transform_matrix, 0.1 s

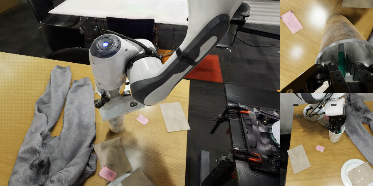R 673 49 121, 13 -22 -97, 81 59 -2, 24. Camera 472 428 646, 17 -67 -73, -97 -24 -1
matrix: -0.572 0.810 0.132 0.673 0.781 0.587 -0.216 0.049 -0.252 -0.020 -0.967 0.121; gripper: 0.024

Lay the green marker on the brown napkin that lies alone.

matrix: -0.572 0.807 0.148 0.676 0.780 0.590 -0.206 0.050 -0.253 -0.002 -0.967 0.120
